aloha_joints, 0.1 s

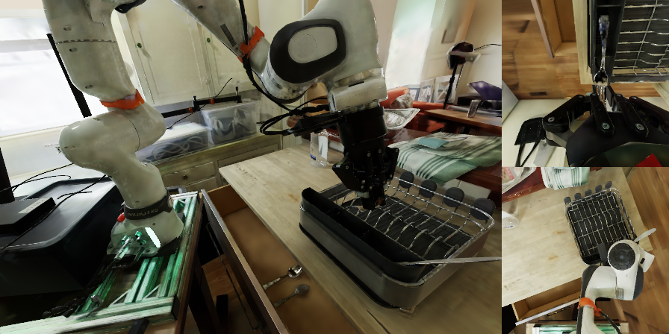R joints -27 1 5 -130 -26 142 71, 514 -254 255, 9 -32 -94, 96 28 0, 23. Camera 282 -537 497, 6 90 -44, 99 -11 -11
[-0.468, 0.026, 0.081, -2.273, -0.451, 2.479, 1.232, 0.26]

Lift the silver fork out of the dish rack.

[-0.468, -0.041, 0.088, -2.244, -0.410, 2.393, 1.185, 0.00]
